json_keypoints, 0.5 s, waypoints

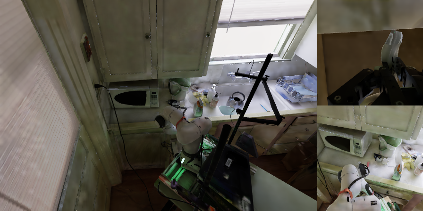R 182 -263 -421, 21 -62 -76, -79 -57 25, 18. Camera -270 655 1197, 48 -55 -69, -76 -65 0
{"arm": {"points": [156.8, -189.1, -329.4, 196.8, -252.3, -425.2, 166.5, -274.0, -415.8]}}

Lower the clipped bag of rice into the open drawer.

{"arm": {"points": [156.3, -188.8, -328.9, 212.4, -240.7, -429.4, 150.5, -285.3, -410.1]}}
